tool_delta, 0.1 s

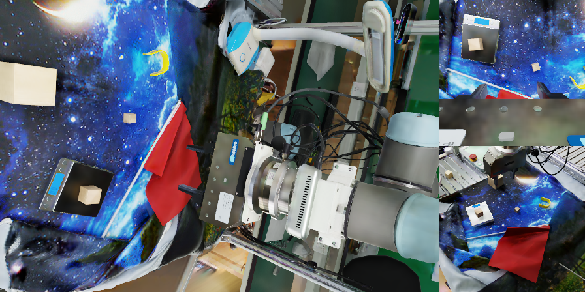R 365 355 -215, -7 100 -2, 40 4 92, 65. Camera 581, 75 58 -32, 61 -79 0

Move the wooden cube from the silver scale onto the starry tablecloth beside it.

R505491507499499499501
